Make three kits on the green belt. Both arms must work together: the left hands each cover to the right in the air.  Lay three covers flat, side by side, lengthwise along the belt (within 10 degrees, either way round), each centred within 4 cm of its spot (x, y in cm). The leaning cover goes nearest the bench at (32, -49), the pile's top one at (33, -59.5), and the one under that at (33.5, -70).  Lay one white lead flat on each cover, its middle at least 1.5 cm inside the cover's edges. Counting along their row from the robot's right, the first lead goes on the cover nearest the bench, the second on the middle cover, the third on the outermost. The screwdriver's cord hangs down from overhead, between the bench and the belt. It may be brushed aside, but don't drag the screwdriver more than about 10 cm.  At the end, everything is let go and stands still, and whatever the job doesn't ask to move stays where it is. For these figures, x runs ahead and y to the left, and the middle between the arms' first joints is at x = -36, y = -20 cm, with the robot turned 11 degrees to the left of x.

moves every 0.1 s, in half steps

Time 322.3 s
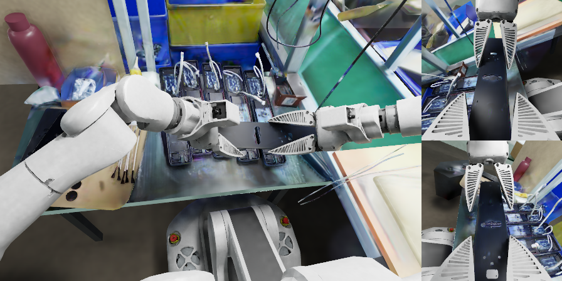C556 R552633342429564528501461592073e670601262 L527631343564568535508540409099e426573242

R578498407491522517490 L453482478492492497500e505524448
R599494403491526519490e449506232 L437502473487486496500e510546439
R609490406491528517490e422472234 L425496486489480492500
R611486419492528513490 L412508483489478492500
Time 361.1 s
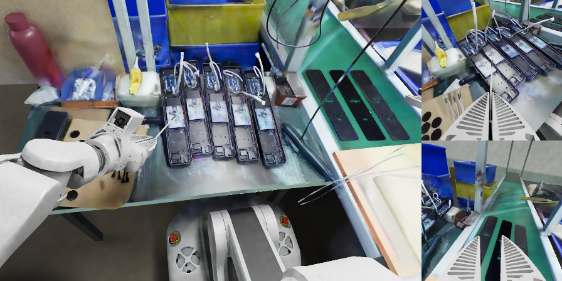C556 R654618374469550581590487543041e667601228 L471644343526572565588510453003e431572209

R415472415516482503500 L546480493505532507497
R410480418516482503500 L545482495505532507497
R405486422514482502500 L545484497507532507497
R396496428513480504500 L547484498507532507497
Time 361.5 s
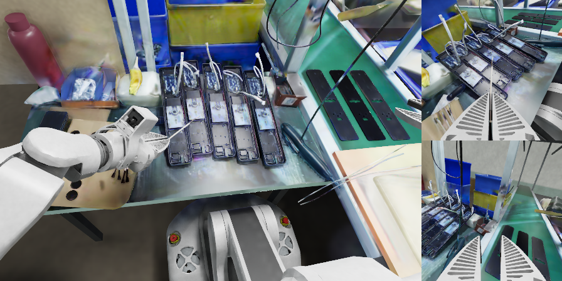C556 R632613355455540580582483554041e653602208 L482641341539571559573516433003e430567211

R393502434513480504500 L547484498507532507497
R392508442512480504500 L549486500507532507497
R389512445512480504500 L551486498509534508497
R386518455510478502500 L555490497509534508497
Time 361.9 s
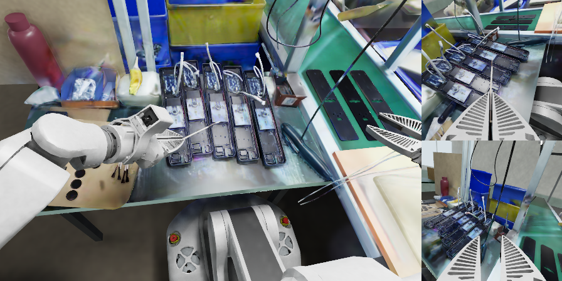C556 R609616344443532575574480565041e640602197 L492638341548570553555523419003e429563216

R385520461508476501500 L555492499507532505497
R383524471506474499500 L557492499509532506497e494498537
R382526477507474497500 L561490502511532506497e493498541
R380526488506470491500 L565482509511532506497
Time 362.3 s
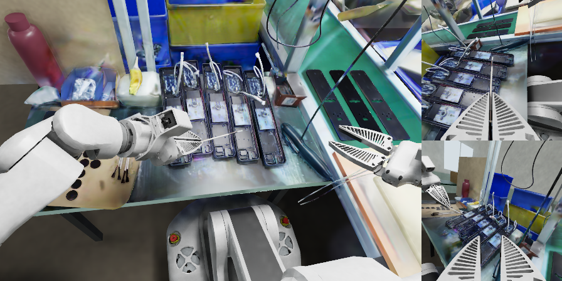C556 R585623338430531565560476576041e639602198 L504638340557569544535528411003e427561223

R379524498504466487500 L568486507511534508497
R389524508501464482500 L574490506511532506497
R402520514500464478500 L580492509512528504497e499482567
R420512517500466474500 L578492509510524504497e497502566
